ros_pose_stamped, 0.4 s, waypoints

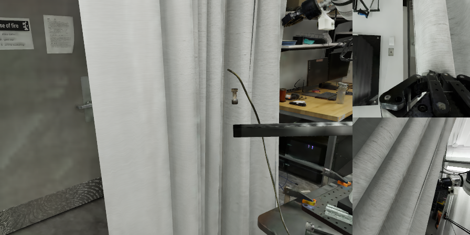R 501 -81 579, 83 28 -49, -31 95 2, 6. Camera -302 865 548, 83 -47 -30, -50 -87 0
pose: {position: {x: 0.5009, y: -0.0810, z: 0.5788}, orientation: {x: -0.133, y: 0.852, z: 0.088, w: 0.498}}
gripper: {position: 0.0058}

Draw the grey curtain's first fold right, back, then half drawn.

pose: {position: {x: 0.5029, y: -0.0970, z: 0.5799}, orientation: {x: -0.140, y: 0.854, z: 0.079, w: 0.495}}
gripper: {position: 0.0000}
